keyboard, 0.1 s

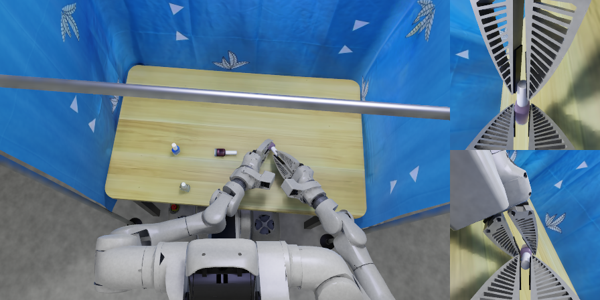R 196 1214 407, -46 40 79, 36 -73 58, 14. L 168 1239 458, 50 42 76, -2 88 -48, 24. Camera 1299, 0 94 33, 100 0 0

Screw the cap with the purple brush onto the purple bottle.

R> k5 e4 j9 x5 L> x24
